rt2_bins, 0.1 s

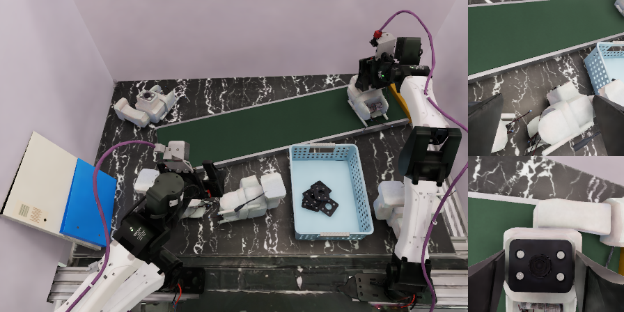R 636 -298 132, 74 30 -61, 38 -93 -1, 65. L 223 195 231, 92 -27 -28, -18 -93 31, 92. Camera -182 65 968, 52 7 -85, 5 -100 -5

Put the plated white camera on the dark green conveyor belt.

0 127 128 126 128 130 126 7 128 128 128 128 128 128 0
